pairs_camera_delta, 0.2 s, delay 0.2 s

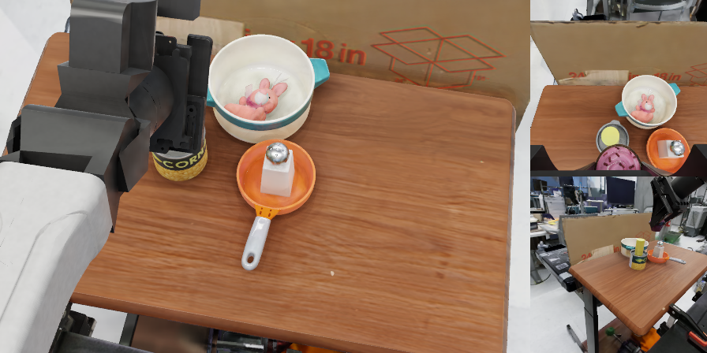R -97 -58 734, 12 -35 93, 99 15 -7, 47. Camera 798, 0 -46 -89

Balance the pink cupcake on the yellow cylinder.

position x=-3 y=-1 z=+2 rotation rx=+0.1 ry=-0.3 rz=-0.1 grip=-7
